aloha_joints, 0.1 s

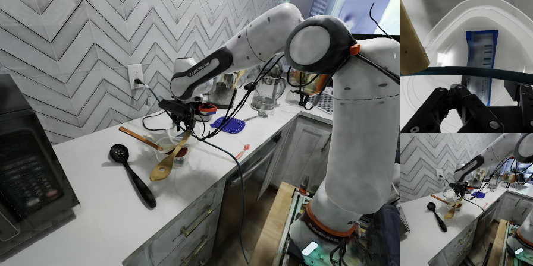R joints -11 20 6 -105 -1 127 84, 636 -59 30, 0 2 -100, 100 1 0, 57. Camera 153 501 488, 48 -70 -53, -81 -59 5
[-0.188, 0.354, 0.101, -1.839, -0.018, 2.214, 1.466, 0.65]

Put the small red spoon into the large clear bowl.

[-0.192, 0.273, 0.104, -1.794, -0.007, 2.078, 1.460, 0.64]
